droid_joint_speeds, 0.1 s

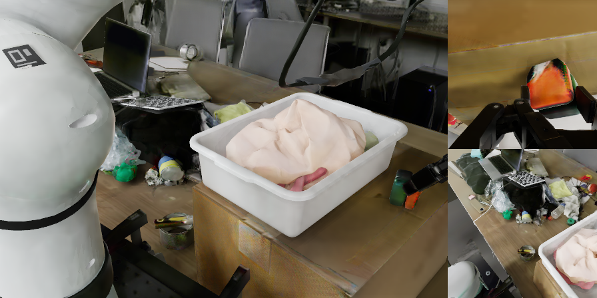R joints -12 36 -24 -107 54 115 -141, 548 -213 309, 16 54 -83, -96 28 0, 51. Camera -128 -343 721, 66 56 -50, 65 -76 0

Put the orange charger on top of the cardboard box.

[0.00, -0.01, 0.01, -0.01, 0.00, 0.00, 0.00, 0.86]
